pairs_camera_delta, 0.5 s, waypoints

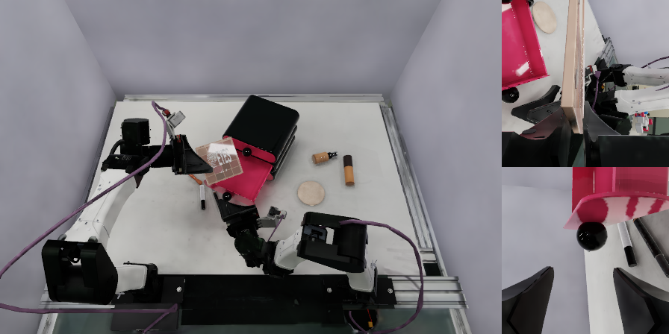R -76 123 929, -30 -75 59, 17 57 81, 58. L -116 0 818, 93 -7 36, 36 -5 -93, 12. Camera 965, 0 -51 -86

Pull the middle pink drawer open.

R: position x=+33 y=-13 z=-65 rotation rx=+3.1 ry=+11.9 rz=-9.5 grip=+1 | L: position x=+3 y=+0 z=+2 rotation rx=-2.2 ry=-1.1 rz=-0.9 grip=-12
